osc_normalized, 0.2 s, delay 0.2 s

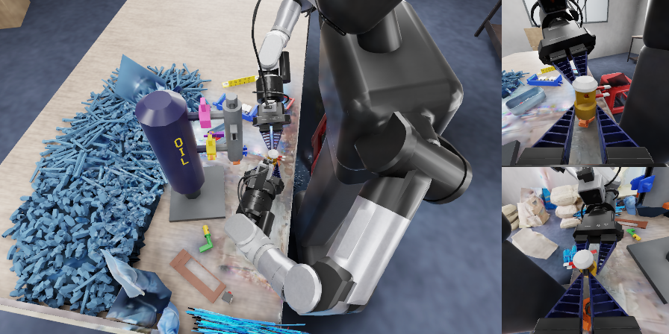R 182 -54 151, 0 91 -42, 98 -7 -17, 11. L 187 -24 124, -34 -93 -16, -93 36 -6, 34. Camera 278 469 887, -3 -53 -85, -100 5 0

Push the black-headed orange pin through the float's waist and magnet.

[0.001, 0.015, 0.003, 0.000, 0.000, 0.000, 1.00, 0.000, 0.000, 0.000, 0.000, 0.000, 0.000, 1.00]
